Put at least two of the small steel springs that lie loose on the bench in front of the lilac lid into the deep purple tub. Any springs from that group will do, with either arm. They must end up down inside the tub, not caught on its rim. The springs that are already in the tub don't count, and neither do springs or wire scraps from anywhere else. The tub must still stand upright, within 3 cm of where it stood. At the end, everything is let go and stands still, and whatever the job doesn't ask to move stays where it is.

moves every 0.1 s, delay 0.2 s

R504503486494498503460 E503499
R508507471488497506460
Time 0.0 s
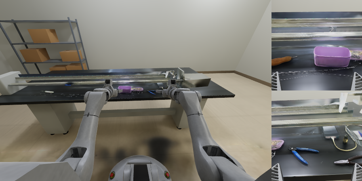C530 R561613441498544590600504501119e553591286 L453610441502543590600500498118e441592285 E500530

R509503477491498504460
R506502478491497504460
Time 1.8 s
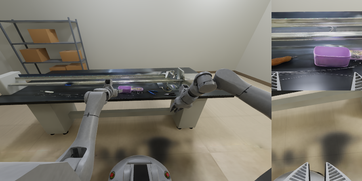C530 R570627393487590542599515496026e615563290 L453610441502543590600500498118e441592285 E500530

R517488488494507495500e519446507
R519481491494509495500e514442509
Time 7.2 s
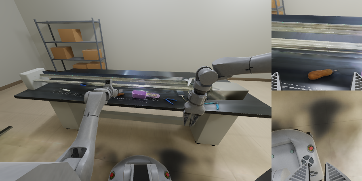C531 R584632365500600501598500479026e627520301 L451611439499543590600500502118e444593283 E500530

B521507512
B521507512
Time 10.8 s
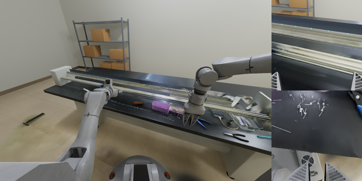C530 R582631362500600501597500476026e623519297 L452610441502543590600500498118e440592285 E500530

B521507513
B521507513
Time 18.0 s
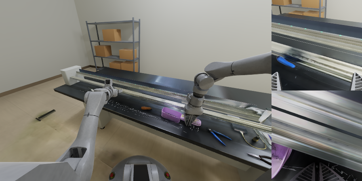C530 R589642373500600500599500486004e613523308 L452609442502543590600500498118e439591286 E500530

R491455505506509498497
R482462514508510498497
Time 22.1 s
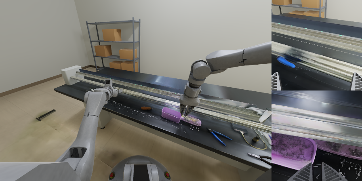C531 R583625376505599512596498472012e621514300 L453611439501543590600500499118e441593283 E500530

R527507485496492501500
R523511484496493502500
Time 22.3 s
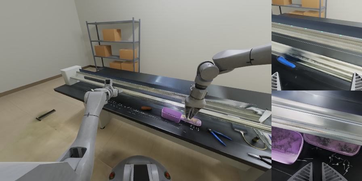C531 R589627371504600508597498476012e623514298 L453611439501543590600500499118e441593283 E500530

R517518486496494502500
R510522490496495501500
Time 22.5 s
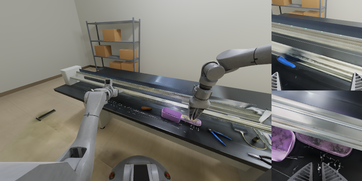C531 R594628369503600507598499482012e623514297 L453611439501543590600500499118e441593283 E500530

R505520492496496501500
R503516494497496501500
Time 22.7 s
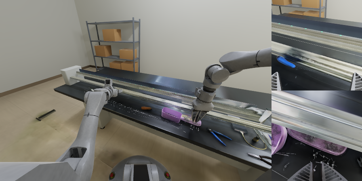C531 R598631367502600504599499486012e624516296 L453611439501543590600500499118e441593283 E500530

R502512495497497500500
R500510496498498500500
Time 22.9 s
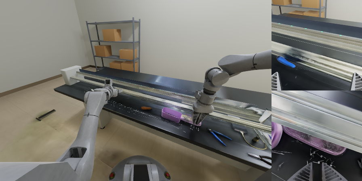C531 R599635366501600502599499488012e623518298 L453611439501543590600500499118e441593283 E500530

R498508498
R499508499
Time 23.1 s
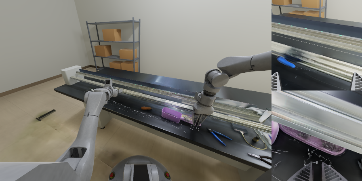C531 R600637365501600501599499489012e622519298 L453611439501543590600500499118e441593283 E500530

R499507501
R499507501500499500500
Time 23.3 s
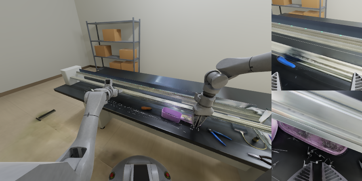C531 R600639364501600500600499490012e622519299 L453611439501543590600500499118e441593283 E500530

R499507501
R498505501
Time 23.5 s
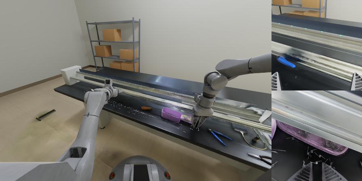C531 R600640364501600500600499491012e622520299 L453611439501543590600500499118e441593283 E500530

R498502502
R498500502
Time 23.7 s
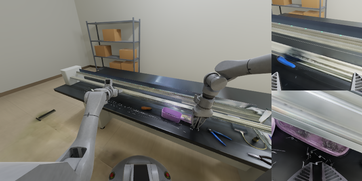C531 R600642364501600500600499491012e622520299 L453611439501543590600500499118e441593283 E500530

R499500502
R499500502
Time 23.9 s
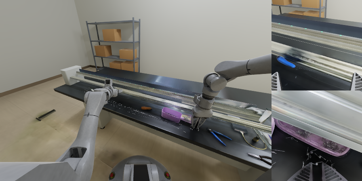C531 R600642364501600500600499491012e622521299 L453611439501543590600500499118e441593283 E500530

R499499502
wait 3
R499503500
R499506500
R499507500
R500505500
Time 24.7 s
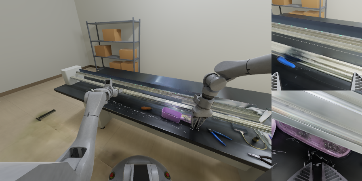C531 R599642365501600500600499491012e622521300 L453611439501543590600500499118e441593283 E500530

R500504501
R501503501
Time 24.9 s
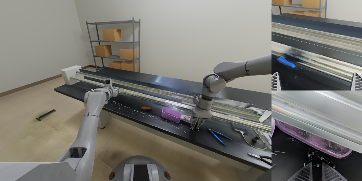C531 R599643365501600500600499491012e621521300 L453611439501543590600500499118e441593283 E500530

R501502500
R501502499499500500487
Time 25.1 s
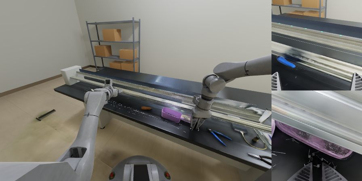C531 R599644365501600500600499491012e621522300 L453611439501543590600500499118e441593283 E500530

R501502499499500500487
R501502497
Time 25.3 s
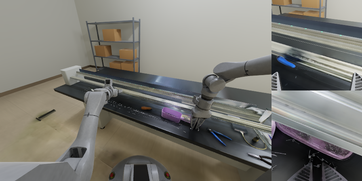C531 R599644365501600501600499491008e621522300 L453611439501543590600500499118e441593283 E500530

R500502497
R500502497
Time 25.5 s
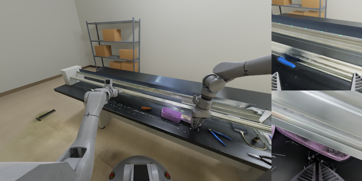C531 R599644366501600500600499491002e621522301 L453611439501543590600500499118e441593283 E500530

R500502497
R500502497
R500502497
R500502497
R500502497
R500502497
R500502497
R500502497
R500502497
R500491497
R500480497
R496465501502504499499
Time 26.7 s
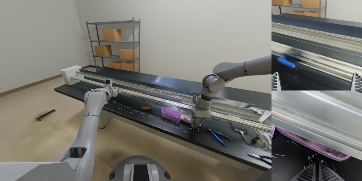C531 R599644366501600500600499491002e621521301 L453611439501543590600500499118e441593283 E500530

R492457505505508499499
R483463515507509499499
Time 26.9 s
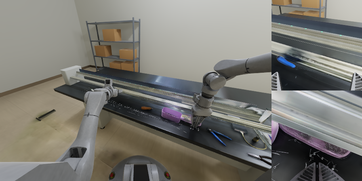C531 R599639365501600500600499490002e622519300 L453611439501543590600500499118e441593283 E500530

R477474520507509499499
R478483517505507498499
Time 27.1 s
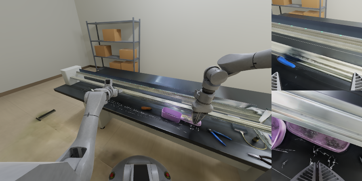C531 R596631366502600503599499485002e623516297 L453611439501543590600500499118e441593283 E500530

R476490518505507498499
R472495521505508498499
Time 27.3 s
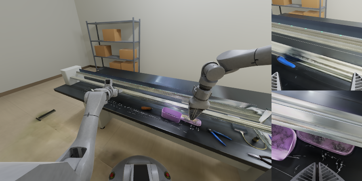C531 R591627370503600508598499478002e623514297 L453611439501543590600500499118e441593283 E500530

R471498520505507499499
R472505518504507499499e485493517
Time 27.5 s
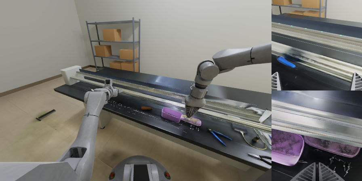C531 R586625374504599511596499473002e622512298 L453611439501543590600500499118e441593283 E500530

R472509518504507499499e482497520
R474509517503506498499
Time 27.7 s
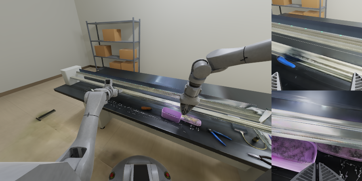C531 R580624379505599515595500468002e619511301 L453611439501543590600500499118e441593283 E500530

R482516512501503499499
R492521508
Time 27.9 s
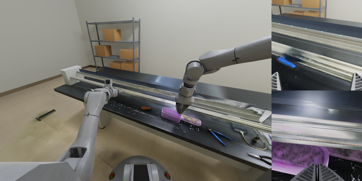C531 R575626383507598518593500464002e616511305 L453611439501543590600500499118e441593283 E500530

R495521505
R496517505
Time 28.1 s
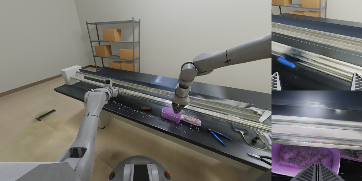C531 R572629385508598518593500462002e613512308 L453611439501543590600500499118e441593283 E500530

R497513504
R499510503e499513502
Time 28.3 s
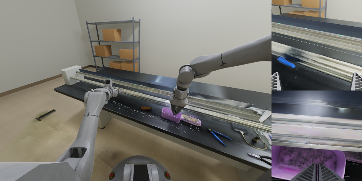C531 R571632386508598518592500462002e611514310 L453611439501543590600500499118e441593283 E500530

R501509502e501512500
R505511497
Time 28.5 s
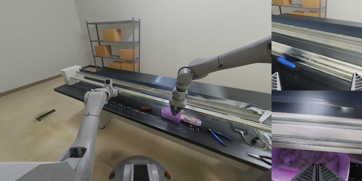C531 R570634387507598518593500462002e610516311 L453611439501543590600500499118e441593283 E500530

R504510497
R502509499
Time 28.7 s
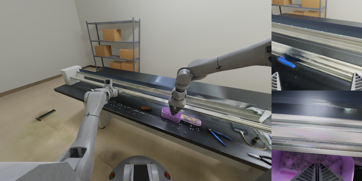C531 R569636388507598518593500462002e610518311 L453611439501543590600500499118e441593283 E500530

R502509500
R502507500
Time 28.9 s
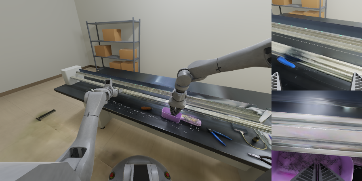C531 R570637388508598518592500462002e610518311 L453611439501543590600500499118e441593283 E500530

R501504499
R501502499
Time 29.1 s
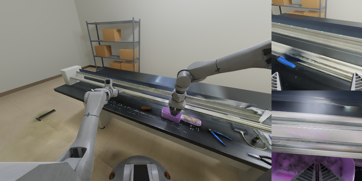C531 R570638388508598518592500462002e610519311 L453611439501543590600500499118e441593283 E500530

R501501499
R501502499
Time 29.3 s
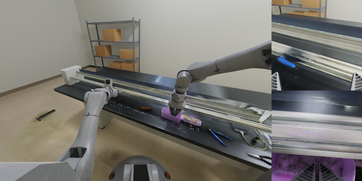C531 R570639388508598518592500462002e610519311 L453611439501543590600500499118e441593283 E500530

R501502499
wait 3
R501501500500500500519
R501500500500500500519
R501500500500500500515
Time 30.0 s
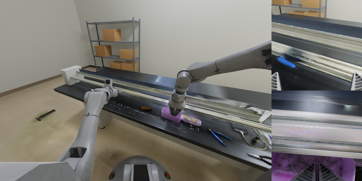C531 R570639388508598518593500462003e610519311 L453611439501543590600500499118e441593283 E500530

hold
hold
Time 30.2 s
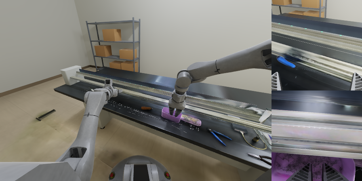C531 R570639388508598518593500462018e610519311 L453611439501543590600500499118e441593283 E500530

hold
hold
